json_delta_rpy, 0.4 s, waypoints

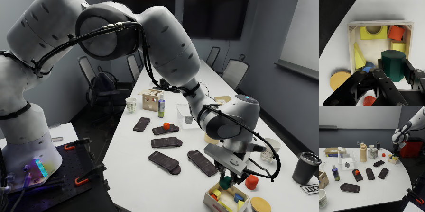R 575 -373 118, 0 -2 -100, -8 100 -2, 35. Camera 83 -608 653, 52 74 -43, 83 -56 3

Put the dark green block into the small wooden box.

{"arm": {"position": {"x": 10.9, "y": -26.0, "z": -28.3}, "rotation": {"roll": 1.7, "pitch": -1.6, "yaw": -1.4}, "grip": 0.00}}
